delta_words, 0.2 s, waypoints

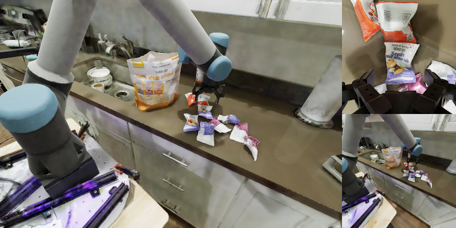R 186 448 671, -1 100 0, 99 1 -13, 85. Camera 530, 2 62 78, 100 -3 0

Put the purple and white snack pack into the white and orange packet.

R right 1 down 16 away 4 tipaway 0 open 1
